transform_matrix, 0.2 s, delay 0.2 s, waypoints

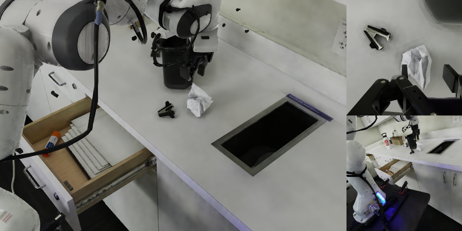R 739 6 127, 10 14 -99, 99 -13 8, 54. Camera -142 -492 849, 63 41 -66, 55 -84 0
matrix: 0.120 0.988 0.097 0.739 0.982 -0.132 0.136 0.006 0.148 0.079 -0.986 0.127; gripper: 0.054

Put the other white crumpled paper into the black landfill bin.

matrix: 0.117 0.988 0.097 0.746 0.982 -0.130 0.140 0.014 0.151 0.079 -0.985 0.081; gripper: 0.050
